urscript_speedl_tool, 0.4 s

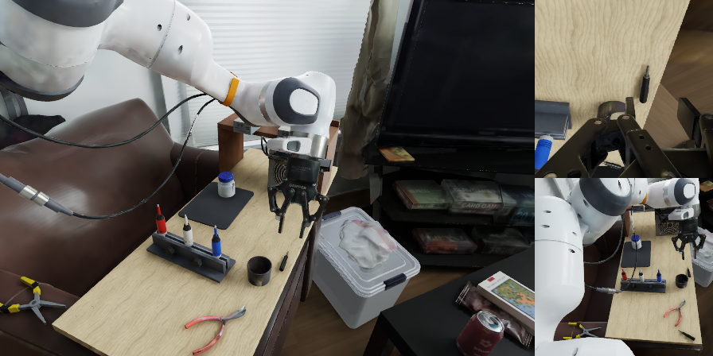R 73 454 522, -14 88 -46, 96 0 -29, 45. Camera 744, 2 52 85, 100 -4 0

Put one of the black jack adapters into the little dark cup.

speedl(in_tool([-0.002, -0.001, 0.072, 0.00, 0.00, 0.00]), a=5)
rq_move(126)
